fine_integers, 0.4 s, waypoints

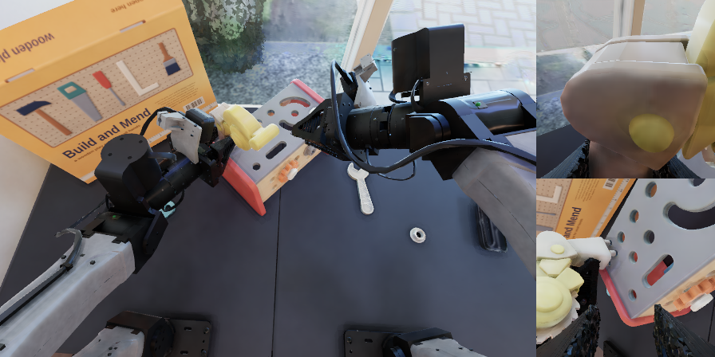R 338 -33 237, 28 75 -60, 3 -64 -77, 36. L 362 109 191, 80 -56 -23, -56 -82 5, 37. Camera 97 5 614, 39 5 -92, 5 -100 -3
33819,-3276,23693,-22374,1117,-3366,3551,36169,10870,19090,21051,-6051,16343,3693

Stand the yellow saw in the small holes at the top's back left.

33800,-3265,23688,-22366,1113,-3354,3596,36139,10957,18636,21056,-6049,16400,0
